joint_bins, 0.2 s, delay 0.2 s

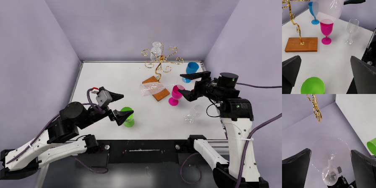R joints 0 52 73 -52 -28 91, 240 -194 368, 75 47 -46, -52 0 -85, 69. L joints -62 36 54 -19 -3 -4, 131 74 369, 53 -85 -3, -85 -53 5, 85. Camera -110 10 853, 51 0 -86, 0 -100 0

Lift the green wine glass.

126 133 114 161 155 91 159 139 146 133 96 131 131 255
